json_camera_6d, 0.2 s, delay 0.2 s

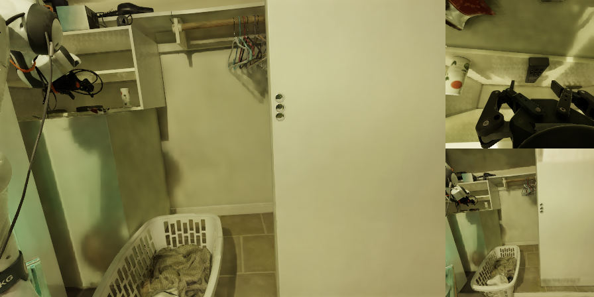R -686 -252 1108, 0 46 89, -99 12 -6, 86. Camera 833, -9 -97 -22
{"arm": {"position": [-0.686, -0.252, 1.108], "rotation": [0.128, 0.881, -0.456, -0.992, 0.116, -0.056], "gripper": 0.086}}

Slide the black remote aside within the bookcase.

{"arm": {"position": [-0.700, -0.253, 1.123], "rotation": [0.123, 0.879, -0.461, -0.992, 0.102, -0.070], "gripper": 0.087}}
